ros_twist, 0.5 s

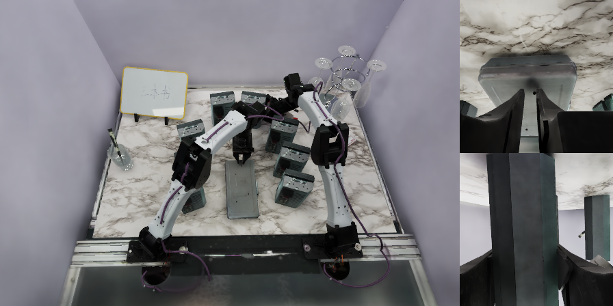R 547 -73 91, 13 69 -72, -98 21 2, 60. L 329 3 61, 0 1 -100, -2 -100 -1, 17. Camera -146 61 940, 50 -1 -87, -2 -100 1

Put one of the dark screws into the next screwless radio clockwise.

right_twist: {linear: {x: 0.000, y: 0.000, z: 0.001}, angular: {x: 0.00, y: 0.00, z: 0.00}}
right_gripper: {position: 0.048}
left_twist: {linear: {x: 0.003, y: 0.004, z: -0.002}, angular: {x: 0.00, y: 0.00, z: 0.00}}
left_gripper: {position: 0.017}
